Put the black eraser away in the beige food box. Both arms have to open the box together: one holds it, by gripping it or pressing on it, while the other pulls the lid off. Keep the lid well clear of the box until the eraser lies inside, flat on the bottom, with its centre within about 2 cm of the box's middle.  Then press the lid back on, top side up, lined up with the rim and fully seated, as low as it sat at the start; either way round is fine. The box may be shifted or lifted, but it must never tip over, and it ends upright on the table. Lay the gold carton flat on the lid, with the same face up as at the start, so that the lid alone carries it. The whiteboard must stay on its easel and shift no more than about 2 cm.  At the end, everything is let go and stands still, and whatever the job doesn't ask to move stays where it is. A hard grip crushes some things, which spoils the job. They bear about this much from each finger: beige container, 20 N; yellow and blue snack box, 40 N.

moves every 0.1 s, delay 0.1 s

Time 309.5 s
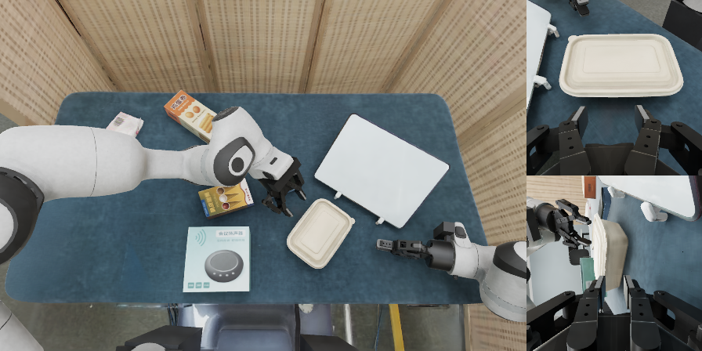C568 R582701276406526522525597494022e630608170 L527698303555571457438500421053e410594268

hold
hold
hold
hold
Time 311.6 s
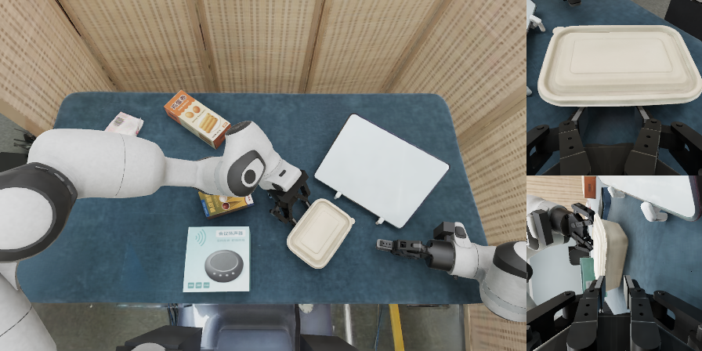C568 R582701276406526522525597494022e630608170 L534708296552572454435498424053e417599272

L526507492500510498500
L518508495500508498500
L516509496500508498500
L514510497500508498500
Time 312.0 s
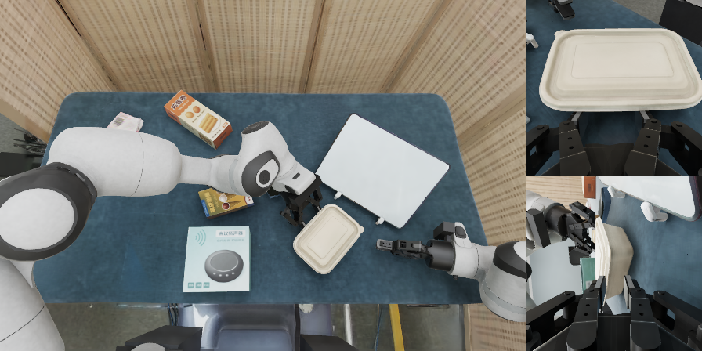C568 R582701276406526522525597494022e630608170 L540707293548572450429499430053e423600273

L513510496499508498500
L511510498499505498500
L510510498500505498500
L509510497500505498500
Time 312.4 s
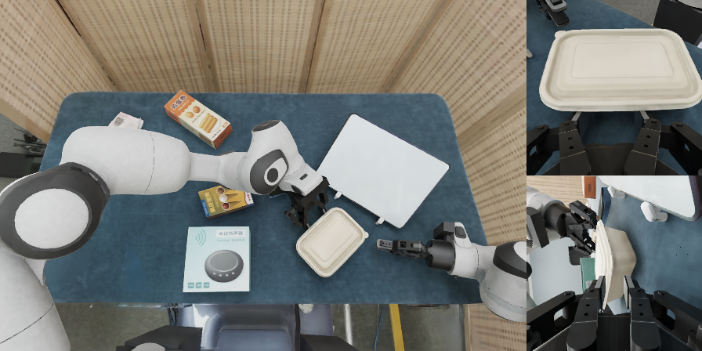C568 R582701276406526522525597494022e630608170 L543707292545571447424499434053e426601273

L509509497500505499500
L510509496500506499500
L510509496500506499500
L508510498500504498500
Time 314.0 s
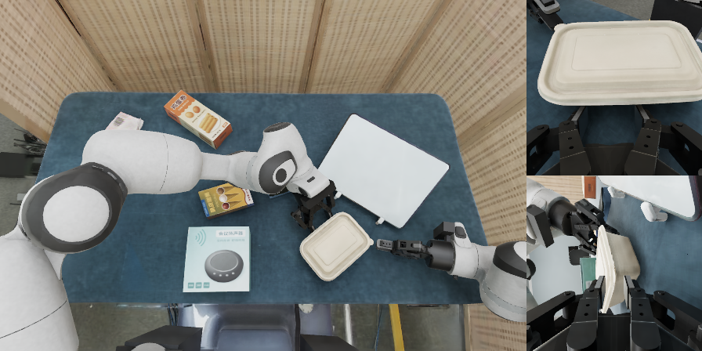C568 R582701276406526522525597494022e630608170 L547710291543570443420501440053e429607275

L498499499
L497500498
L498500498
L498500498
R496501501 L498500498
R493502502500499500500 L498500498
R493502502 L498500498
R491502503 L498499499
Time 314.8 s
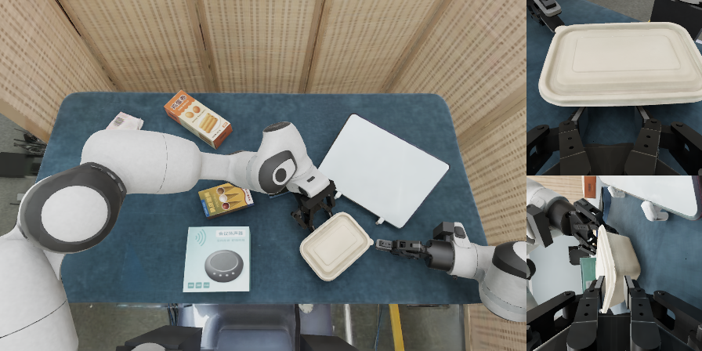C568 R582701276406526521525597494022e630608171 L546710290543570443420500440053e429607275

R490503504500498500500
R492503505
R492502505
R493503505
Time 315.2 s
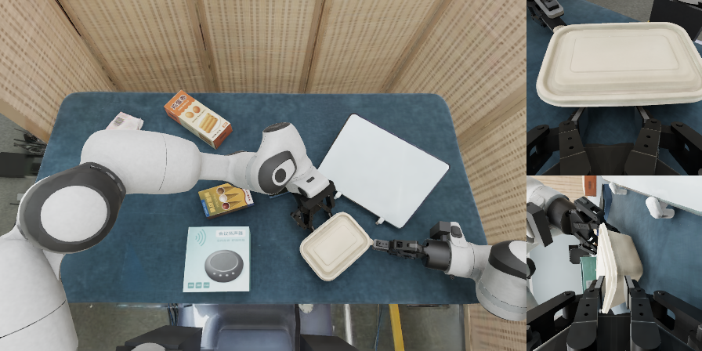C568 R580701276406526520525597494022e630608171 L546710290543570443420500440053e429607275

R492502505
R492502504
R493502504
R495502504
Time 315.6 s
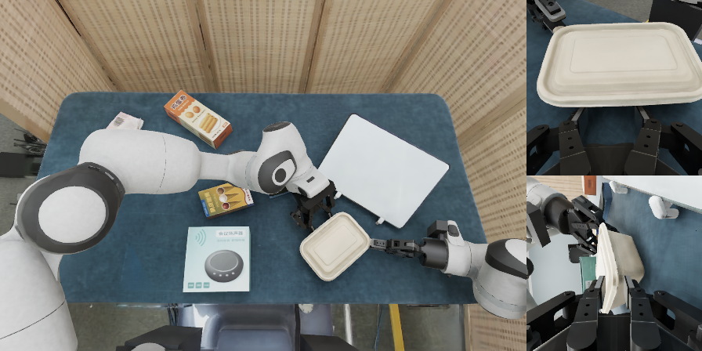C568 R578701277406526520526597494022e630608172 L546710290542571443420500440053e429606275

R497501504
R498501504
R498501504
R498501504
R498501503
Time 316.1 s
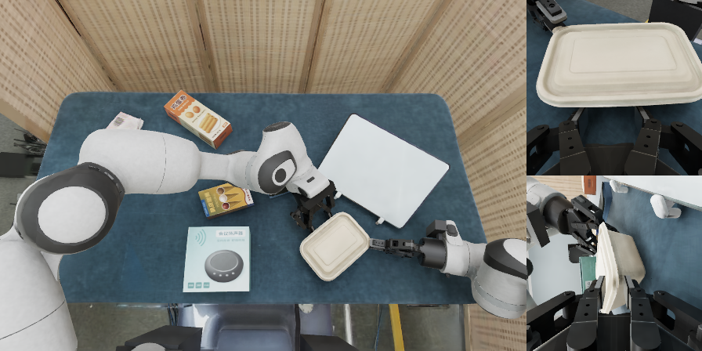C568 R577701277406526520526596494022e630608172 L546710290542571443420500441053e429606275

R499501503
R500501502
hold
hold
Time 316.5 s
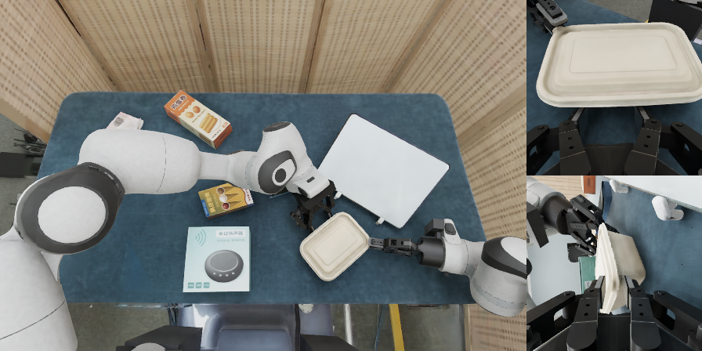C568 R577701277406526519526596495022e630608173 L546710290542571443420500440053e429606275

hold
R502500501
R502500501
hold
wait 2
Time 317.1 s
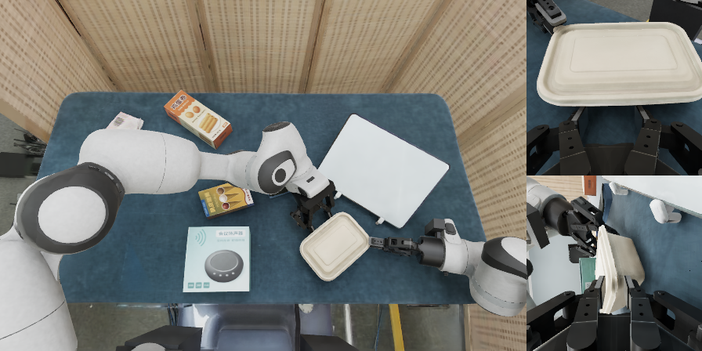C568 R577702278406526520525597495022e631608173 L546710290542571444420500440053e429606275

hold
hold
R500499498499500500478
R500499498500500500478
R500499498500500500481
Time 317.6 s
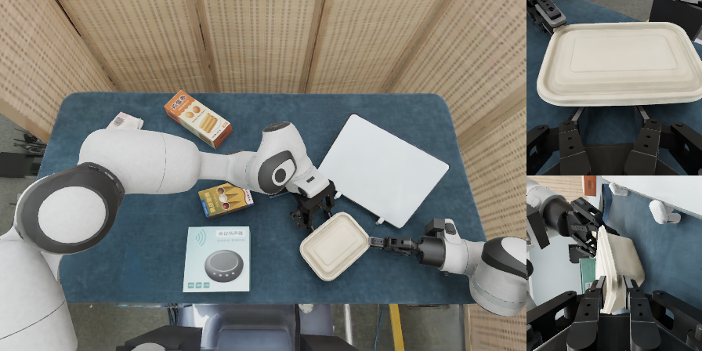C568 R577702278406526520525597494008e631609173 L546710290542571444420500440053e429606275

R500499498500500500493
R500499498500500500492
R500499498500500500492
hold
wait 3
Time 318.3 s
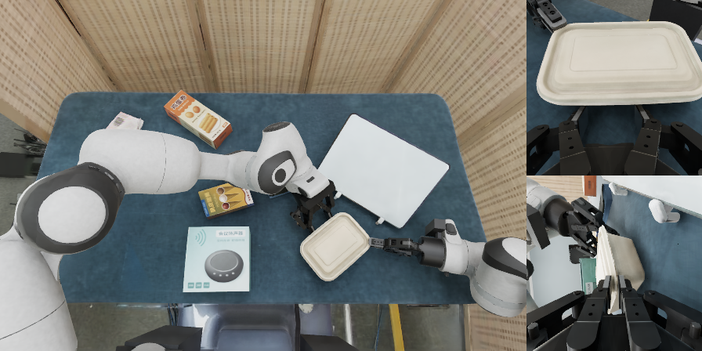C568 R578701278406526520525597494008e631609172 L546710290542571444420500440053e429606275

L502500499
L503500498
L505500497
L506500495500499501500
L507500495
L506500494500498501500
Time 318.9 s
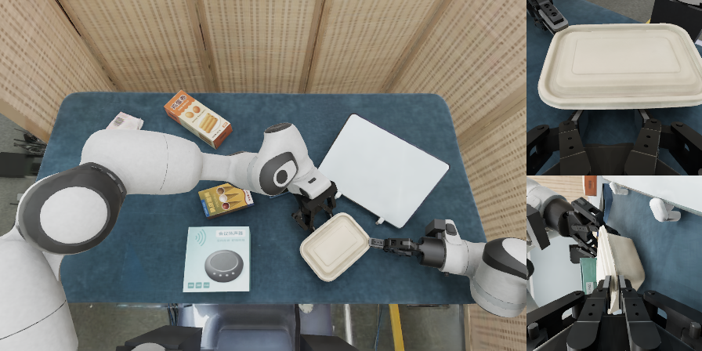C568 R577701277405526520525597494008e630609172 L547710289543571444420500439053e429606275

L505500495
R499499501500499501493 L504500495
R498498501501499503493 L504499495
R498497501501499505493 L504499495
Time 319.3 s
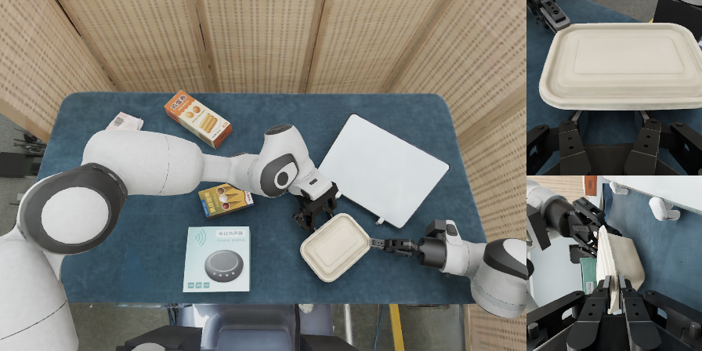C568 R578701277405525520525597494008e630609172 L548710289543571444421500439053e430606275

R499496502502500508493 L504498496
R500495504502500510493 L504498497
R500495505503501512493 L503498498
R500494507503502514493 L502498499
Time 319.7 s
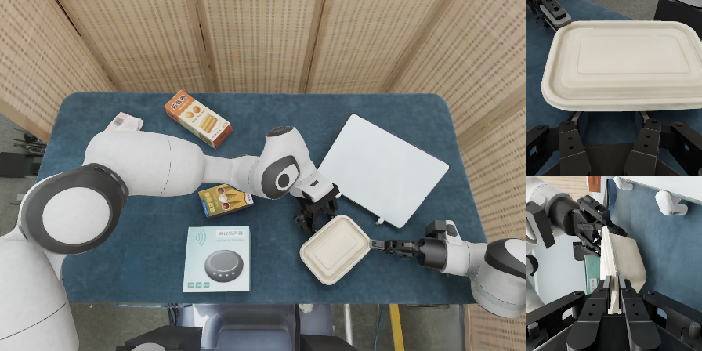C568 R577700276404521518521598495007e631611171 L549710288543571444421499438053e430606275

R499494508503502515493 L501498499
R498492509504502516493 L501498499
R498492509504502515493 L500498499
R498491509504503515494 L501498499
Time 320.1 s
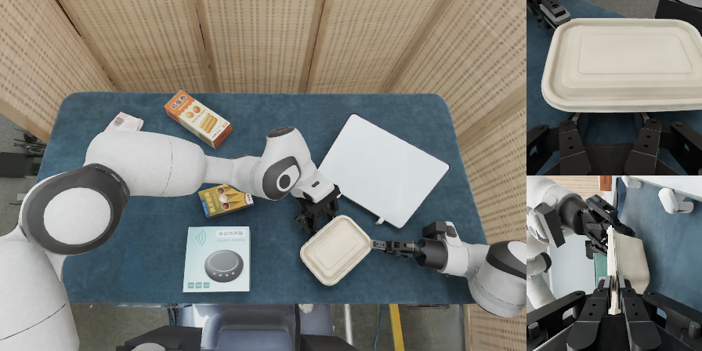C568 R577698276402511518511599497007e632616170 L549710288543571444421500438053e430606275

R499492509503503512494
R500491508503503510494
R500490508503503507494 L500499500
R501489507502503506494 L499499501
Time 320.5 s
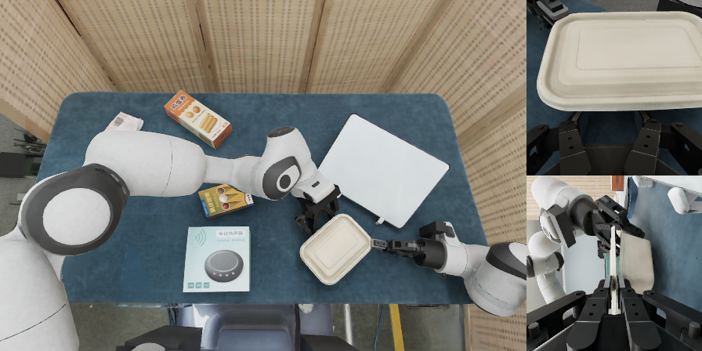C568 R577697276402504518504600498007e632620170 L549710287543571444421500439053e431605275

R501488507502502505494 L498499502
R501487507502502504494 L497499504
R501488507502502504494 L496499504
R501487506501503503494 L495500505
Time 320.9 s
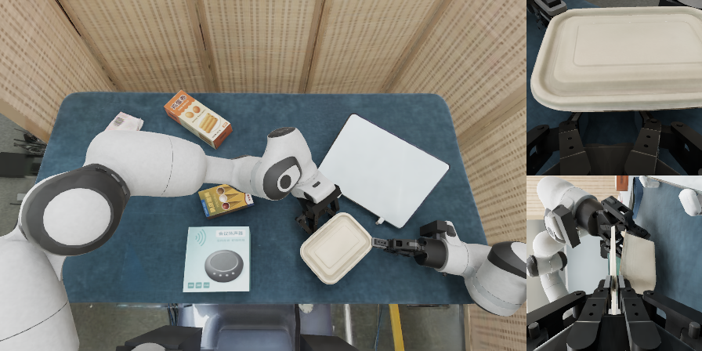C568 R577695277402503518503600499007e632620170 L549710287543571444421499438053e431605275

R501486505501503504494 L494500506
R502487504500503503494 L494501506
R503489503500503503494 L494501506
R503491503500503503494e499499496 L494501506
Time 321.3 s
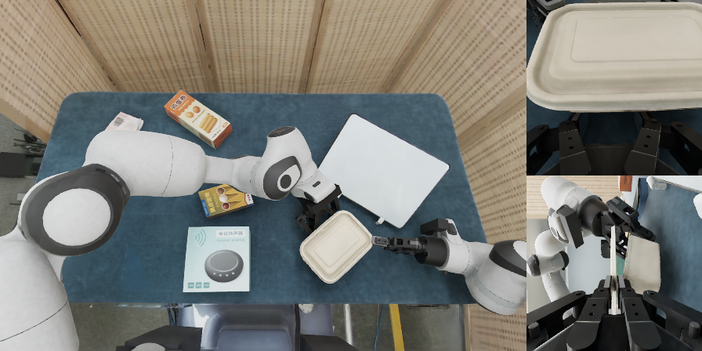C568 R576692278402502518502600500006e632620169 L549709287543571444422499438053e431605275

R503493503499503503494 L494501506
R503494503499503503494 L494501506
R503495503499503503494 L494501506
R503495503500502503494 L494502505
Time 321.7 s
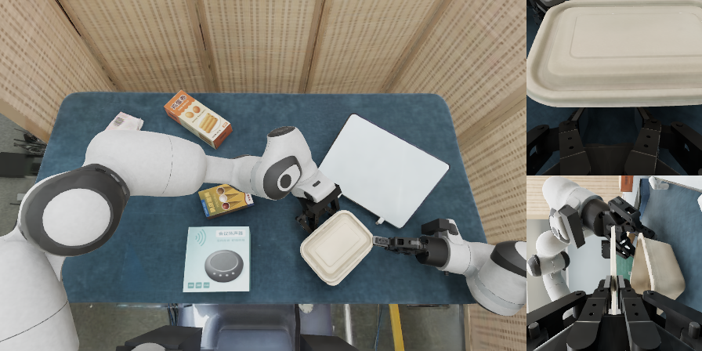C568 R576692277402502519502600500006e632620169 L549709288544571445422500438053e431605275

R502496503500502502494 L494502503
R502497502 L495502501
R501499501 L496501500
L498501499
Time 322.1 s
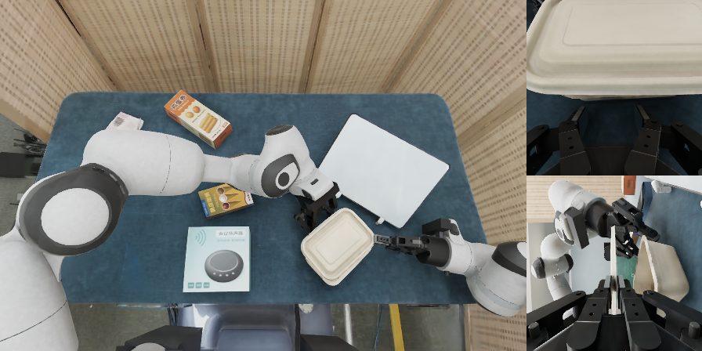C568 R577691278402500520500600499006e632620168 L548710289543571445422499437053e430605275

hold
hold
hold
hold
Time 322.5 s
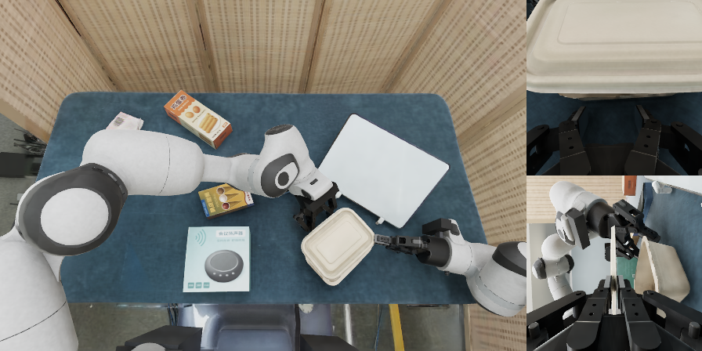C568 R577691278402500521500600499006e632620168 L548710289543571444421499438053e430605275

R507499498 L495498506
R514498496 L490496512
R528496493 L486483516
R541493490 L484471518500499501500
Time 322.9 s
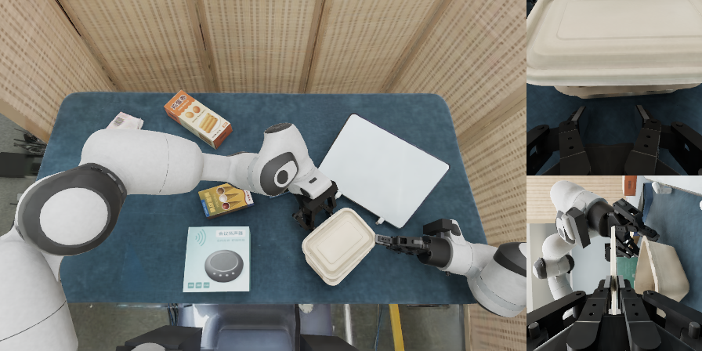C568 R579690278402499521499600500006e632619167 L546709291543571444421499439053e429604274

R545493490 L485464516
R548492489 L488468514501495503532
R548492489e499500497 L490476511501491505532
R549492489e500501499 L492484507501487507531
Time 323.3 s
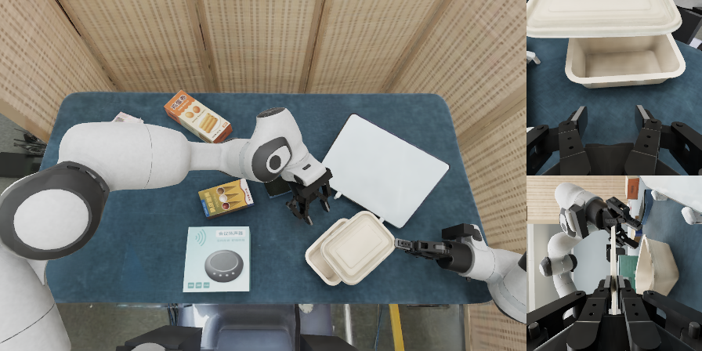C568 R592688274402498522499600501006e631619165 L541701298542573447422500437066e426600273

R536495493 L495490500499489506519
R536496492498498499494 L495495500500487507507
R537497492498498499494 L494498502501485508500
R543496490498498499494 L492500505501483509500
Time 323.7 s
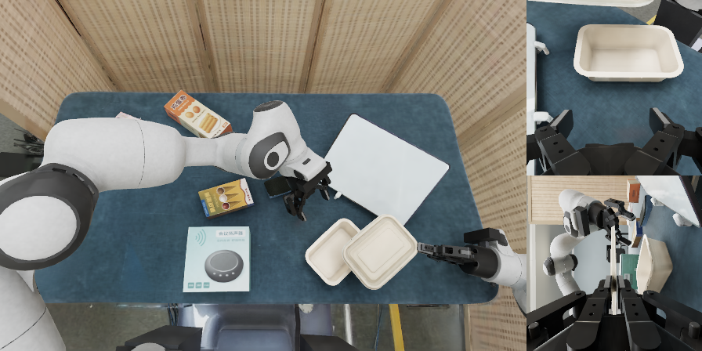C568 R604685271403498522499600502006e631619165 L540699300542577451428496431085e426595271

R534498494498498499494 L493500503501486507500
R536497494497498499494 L492499504501485508500
R538497495497498499494 L492499505501484509500
R543496494498497499494e505517510 L492499506502482510500
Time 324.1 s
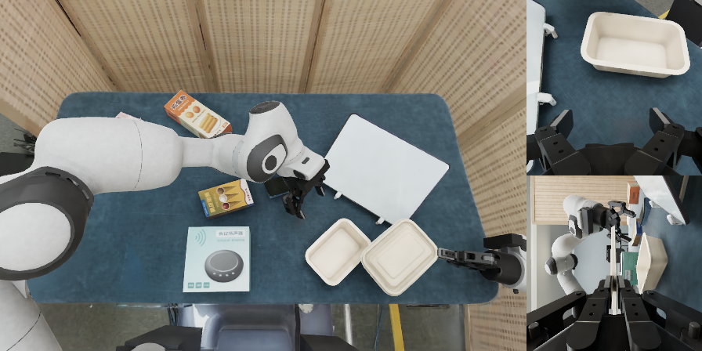C568 R615683268403499523499600501006e631619165 L537699302542580457436492423085e426591268

R534498498498497499494e505517510 L494499504502486508500
R536499498498497500494 L495499504502486508500
R538501497498497500494 L495499504502485509500
R543502495498497500494 L494500506502483510500
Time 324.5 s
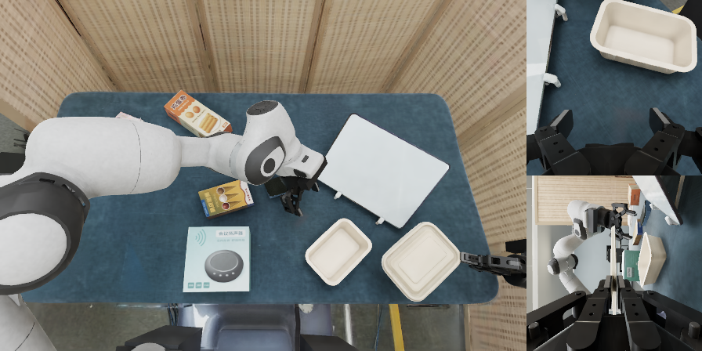C568 R626680265403499523499600502006e631620166 L535699305539584464446490417085e428586266

R535504498498497499494 L496500504502486508500
R532505498498498499494 L494500506503483509500
R529506499497497499494 L491499509503479511500
R520507500497497499494 L488500511504476513500
